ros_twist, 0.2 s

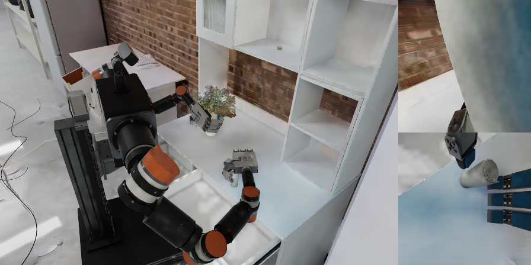R 427 -260 57, -1 0 -100, -84 -55 1, 40, tips -100 -62 138, -101 -114 137, -76 -132 134, -49 -147 131. L 537 154 95, 97 19 -13, 21 -96 17, 4, tips -98 80 124, -83 90 116, -56 102 111, -29 113 99. Camera -115 -1162 1019, 31 77 -56, 93 -37 0

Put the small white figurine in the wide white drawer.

right_twist: {linear: {x: 0.002, y: 0.007, z: 0.000}, angular: {x: 0.00, y: 0.00, z: 0.00}}
right_gripper: {position: 0.000}
right_thumb: {thumb_x: 0.020, thumb_y: -0.061, thumb_z: -0.045}
right_index: {index_x: 0.039, index_y: 0.058, index_z: -0.033}
right_middle: {middle_x: 0.126, middle_y: 0.215, middle_z: -0.199}
right_ring: {ring_x: 0.114, ring_y: 0.216, ring_z: -0.208}
left_twist: {linear: {x: 0.000, y: 0.000, z: 0.000}, angular: {x: 0.00, y: 0.00, z: 0.00}}
left_gripper: {position: 0.000}
left_thumb: {thumb_x: 0.000, thumb_y: 0.000, thumb_z: 0.000}
left_index: {index_x: 0.000, index_y: 0.000, index_z: 0.000}
left_middle: {middle_x: 0.000, middle_y: 0.000, middle_z: 0.000}
left_ring: {ring_x: 0.000, ring_y: 0.000, ring_z: 0.000}
